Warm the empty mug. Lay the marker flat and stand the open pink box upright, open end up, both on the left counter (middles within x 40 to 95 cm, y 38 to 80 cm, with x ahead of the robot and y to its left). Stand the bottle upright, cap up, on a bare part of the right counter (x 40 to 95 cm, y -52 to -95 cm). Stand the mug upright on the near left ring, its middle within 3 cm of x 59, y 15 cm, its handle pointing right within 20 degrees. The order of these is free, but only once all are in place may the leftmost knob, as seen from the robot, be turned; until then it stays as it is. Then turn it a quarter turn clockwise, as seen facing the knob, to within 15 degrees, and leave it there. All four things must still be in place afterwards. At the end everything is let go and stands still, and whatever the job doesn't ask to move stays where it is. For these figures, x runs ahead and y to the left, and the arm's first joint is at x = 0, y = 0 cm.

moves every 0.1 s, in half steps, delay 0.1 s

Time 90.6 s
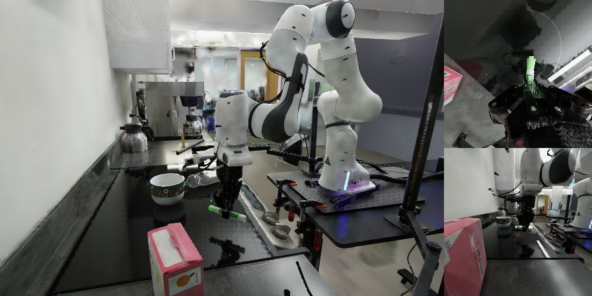C514 R505593407496600500549502587018e579452462

R526480512500500492490
R526480512500500492490
R523480509
R517482508
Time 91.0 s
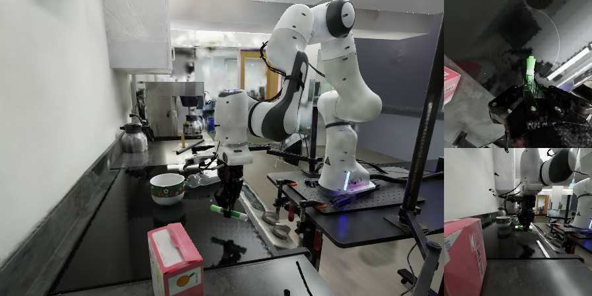C514 R507592407499600500550501587018e579452463

R511488507
R505494503
hold
hold
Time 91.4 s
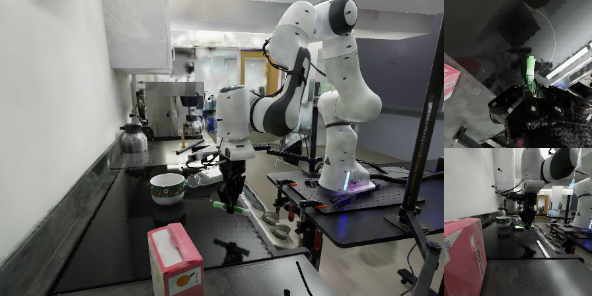C514 R509590408500600500549500587018e581450464

R498504498
R497504497
R497504497
R497504497
R497504497
R497504497
R497504497
R497504497
R501504486500504502490
R504504472
R518504438500512502490
R530504404500518502490
